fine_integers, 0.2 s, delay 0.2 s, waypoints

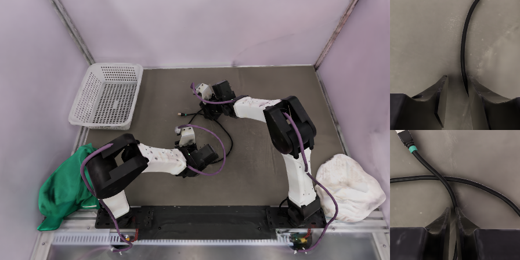R 439 -1 21, 40 58 -71, 82 -58 -1, 6. L 260 87 22, 78 22 -58, 26 -97 -2, 26. Camera -112 20 855, 49 3 -87, 0 -100 -3
43919,-117,2131,-23228,-12004,-9544,591,25987,8698,2242,-26565,-3313,-13610,2576

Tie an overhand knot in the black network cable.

43738,-284,1900,-23391,-12009,-9308,0,26002,8640,2253,-26710,-3314,-13569,2800
